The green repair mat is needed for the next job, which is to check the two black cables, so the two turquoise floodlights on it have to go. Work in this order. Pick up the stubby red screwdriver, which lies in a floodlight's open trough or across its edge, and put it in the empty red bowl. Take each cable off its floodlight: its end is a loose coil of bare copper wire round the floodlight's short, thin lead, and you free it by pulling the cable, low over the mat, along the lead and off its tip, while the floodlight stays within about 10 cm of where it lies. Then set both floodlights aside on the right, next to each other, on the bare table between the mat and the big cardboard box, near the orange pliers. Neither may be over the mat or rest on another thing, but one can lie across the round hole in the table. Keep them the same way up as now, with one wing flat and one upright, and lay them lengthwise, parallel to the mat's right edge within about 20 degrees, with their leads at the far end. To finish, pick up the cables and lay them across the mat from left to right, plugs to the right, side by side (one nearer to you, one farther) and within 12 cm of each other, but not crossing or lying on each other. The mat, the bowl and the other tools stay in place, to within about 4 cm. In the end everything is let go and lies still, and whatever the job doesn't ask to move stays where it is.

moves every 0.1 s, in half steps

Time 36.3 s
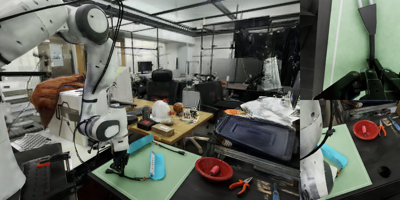C513 R460634424501600500546499589007e440467401

R498500500500500500493
R498492500500500500493
R496482501500500500493
R477482506
R455480509
R433480513
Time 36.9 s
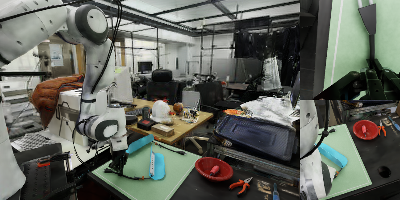C513 R457634425501600500546499589007e438467402

R421480515
R437480510
R442480507
R452480504
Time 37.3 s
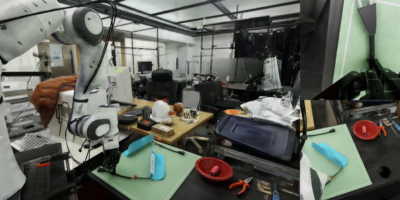C513 R448634428502600500546499589007e432466406

R456480503
R458480503
R462480504500498502493
R466480503500494502493
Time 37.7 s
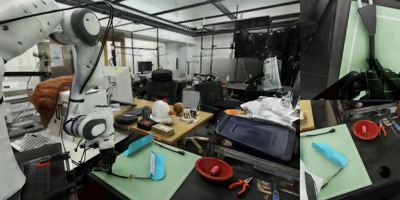C513 R443634428502600500545499589007e429466408

R470480503500494502493
R472480502500492502493
R480480501
R486480500500488502493
